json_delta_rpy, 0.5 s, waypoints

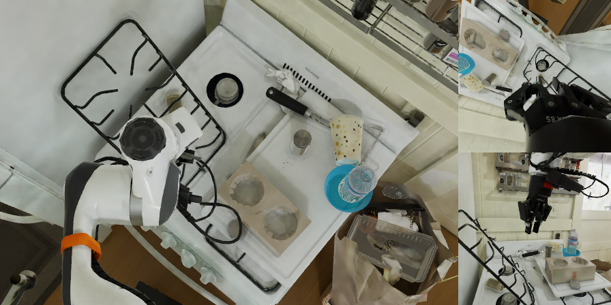R 401 249 327, 14 9 -99, -31 95 4, 33. Camera 210 -6 1512, 21 11 -97, 47 -89 0

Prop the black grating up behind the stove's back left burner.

{"arm": {"position": {"x": 71.6, "y": 58.5, "z": -20.2}, "rotation": {"roll": 3.9, "pitch": -4.6, "yaw": 36.9}, "grip": 0.37}}
